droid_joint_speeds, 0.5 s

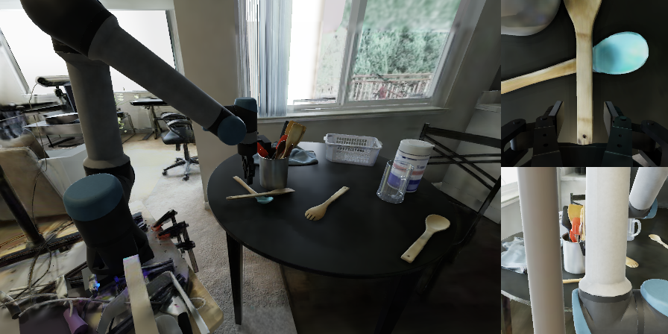R joints -201 -82 123 -131 -90 7, 469 -40 110, -1 0 -100, -47 -88 0, 42. Camera 7 -570 509, 60 67 -45, 73 -68 -3

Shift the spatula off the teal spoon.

[0.00, 0.19, 0.09, -0.28, 0.00, 0.00, 0.51]
